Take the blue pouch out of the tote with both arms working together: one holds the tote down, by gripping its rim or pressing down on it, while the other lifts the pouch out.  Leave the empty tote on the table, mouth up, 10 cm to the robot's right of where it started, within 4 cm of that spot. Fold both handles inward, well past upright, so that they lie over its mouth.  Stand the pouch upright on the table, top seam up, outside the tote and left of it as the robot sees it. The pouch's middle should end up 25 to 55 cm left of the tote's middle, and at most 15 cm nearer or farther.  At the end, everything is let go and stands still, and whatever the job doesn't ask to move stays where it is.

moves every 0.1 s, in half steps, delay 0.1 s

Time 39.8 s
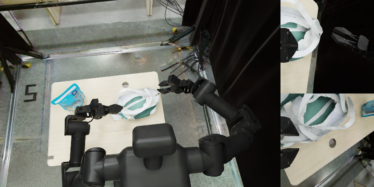C568 R523799378436573523527493596027e620742298 L464789340584547526530500405000e412773240

R499502496
hold
hold
hold
hold
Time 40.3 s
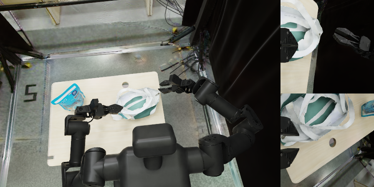C568 R525797378436573524527492596027e621740297 L464789340584547526530500405000e412773240

hold
hold
hold
hold
hold
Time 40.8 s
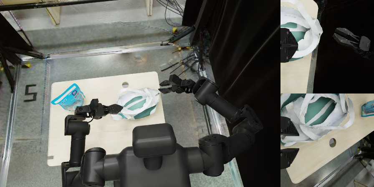C568 R525797378436573524527492596027e621740297 L464789340584547526530500405000e412773240

hold
hold
hold
hold
hold
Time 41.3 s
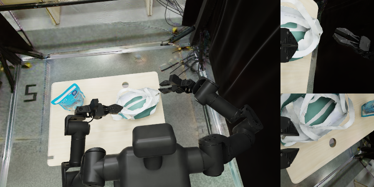C568 R525797378436573524527492596027e621740297 L464789340584547526530500405000e412773240

done
